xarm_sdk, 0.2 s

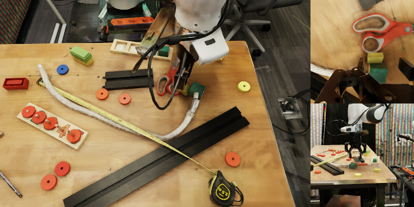R 559 217 57, -1 0 -100, -91 42 1, 60. Camera 892 125 541, -46 1 -89, 3 100 -1
arm.set_servo_cartesian([558.9, 217.2, 57.4, 179.5, -0.3, -114.7])
arm.set_gripper_position(633)

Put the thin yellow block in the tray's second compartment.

arm.set_servo_cartesian([564.8, 217.6, 56.5, 180.0, -0.1, -113.3])
arm.set_gripper_position(631)
